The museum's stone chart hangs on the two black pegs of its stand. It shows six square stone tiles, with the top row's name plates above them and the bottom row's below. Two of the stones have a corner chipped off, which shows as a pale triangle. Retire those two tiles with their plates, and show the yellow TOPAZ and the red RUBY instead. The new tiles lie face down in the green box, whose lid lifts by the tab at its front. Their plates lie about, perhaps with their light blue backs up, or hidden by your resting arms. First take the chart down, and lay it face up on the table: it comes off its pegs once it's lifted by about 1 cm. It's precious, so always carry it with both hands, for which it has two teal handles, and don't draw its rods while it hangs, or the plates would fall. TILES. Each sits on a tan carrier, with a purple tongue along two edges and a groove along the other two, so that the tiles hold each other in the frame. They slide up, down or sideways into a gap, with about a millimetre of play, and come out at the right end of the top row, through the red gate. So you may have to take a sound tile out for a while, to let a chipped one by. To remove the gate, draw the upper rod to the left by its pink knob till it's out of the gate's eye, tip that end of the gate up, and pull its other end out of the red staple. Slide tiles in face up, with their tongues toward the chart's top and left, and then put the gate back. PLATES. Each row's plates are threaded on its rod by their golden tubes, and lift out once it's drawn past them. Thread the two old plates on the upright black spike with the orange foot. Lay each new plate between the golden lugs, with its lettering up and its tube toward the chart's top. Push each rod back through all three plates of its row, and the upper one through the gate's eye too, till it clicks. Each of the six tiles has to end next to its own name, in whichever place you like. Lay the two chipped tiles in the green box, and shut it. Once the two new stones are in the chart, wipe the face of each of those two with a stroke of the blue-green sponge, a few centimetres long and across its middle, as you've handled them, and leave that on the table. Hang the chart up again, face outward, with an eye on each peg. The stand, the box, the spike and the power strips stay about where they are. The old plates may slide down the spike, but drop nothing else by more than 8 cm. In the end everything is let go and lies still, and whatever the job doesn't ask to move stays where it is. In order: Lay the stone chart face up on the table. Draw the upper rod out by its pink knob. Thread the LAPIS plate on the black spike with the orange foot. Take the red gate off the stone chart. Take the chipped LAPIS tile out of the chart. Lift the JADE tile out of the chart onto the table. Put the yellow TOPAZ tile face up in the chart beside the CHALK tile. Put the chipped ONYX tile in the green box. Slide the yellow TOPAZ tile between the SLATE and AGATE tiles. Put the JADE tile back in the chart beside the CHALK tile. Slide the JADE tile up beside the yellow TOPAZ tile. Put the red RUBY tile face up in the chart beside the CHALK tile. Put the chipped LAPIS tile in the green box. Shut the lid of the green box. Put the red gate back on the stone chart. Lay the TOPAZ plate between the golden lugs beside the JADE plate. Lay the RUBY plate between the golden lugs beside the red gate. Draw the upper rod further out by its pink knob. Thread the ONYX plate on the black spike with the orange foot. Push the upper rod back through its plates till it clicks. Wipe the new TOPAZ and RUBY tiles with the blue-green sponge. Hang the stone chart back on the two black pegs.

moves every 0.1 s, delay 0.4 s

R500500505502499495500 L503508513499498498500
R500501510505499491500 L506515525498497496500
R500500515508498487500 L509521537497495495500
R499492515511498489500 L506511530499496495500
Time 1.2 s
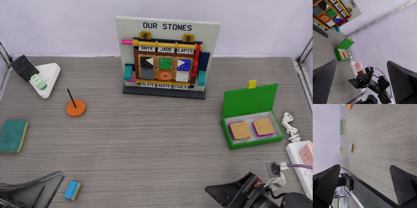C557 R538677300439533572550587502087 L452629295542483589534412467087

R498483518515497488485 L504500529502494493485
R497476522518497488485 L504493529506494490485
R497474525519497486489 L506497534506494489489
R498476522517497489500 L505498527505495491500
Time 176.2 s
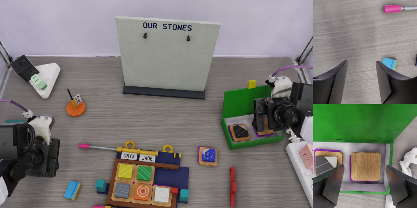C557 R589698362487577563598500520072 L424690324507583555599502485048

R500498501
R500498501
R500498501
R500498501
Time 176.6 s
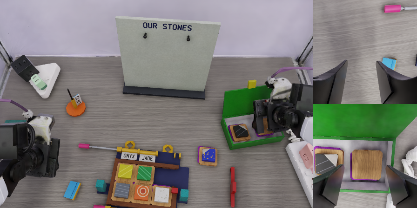C557 R589698362486577562598501520072 L424690324507583555599502485048

R500498501
R500498501
R500498501
R501498501
R501500500501502499500
R500502500501503499500
R500501500501503499500
R502498503501504499500
R502499505502503499500
R501502505502502499500
R501505505502502499500
R501506504
R501508504
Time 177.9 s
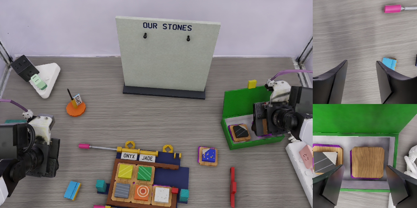C557 R589700361487578561598501518072 L424690324507583555599502485048

R501510505
R501512504
R500514504
R500514503
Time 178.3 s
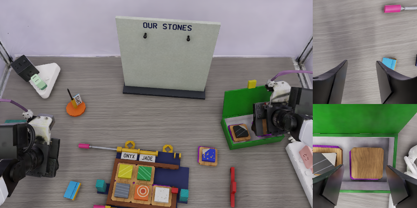C557 R589700361488577562598501518072 L424690324507583555599502485048

R500512502
R500509502
R500508502
R500508502499501499460
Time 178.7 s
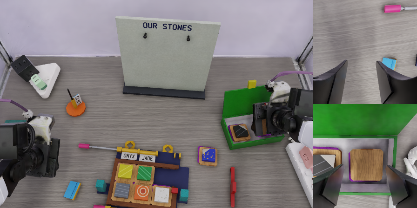C557 R589702361488576563598500518072 L424690324507583555599502485048

R500508502499501499460
R500508501499501499460
R499508500499500500460
R499508499498500500460
